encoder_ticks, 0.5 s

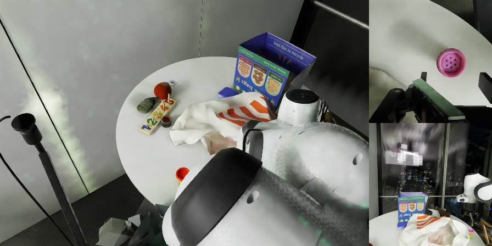R joints 8 -34 -26 -168 -33 135 -72, 308 -102 111, -1 -16 -99, -99 12 -1, 71. Camera -213 -4 868, 60 28 -75, 44 -90 2
2144,1661,1757,137,1669,3585,1224,71

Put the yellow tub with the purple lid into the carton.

2123,1749,1732,112,1620,3696,1227,72
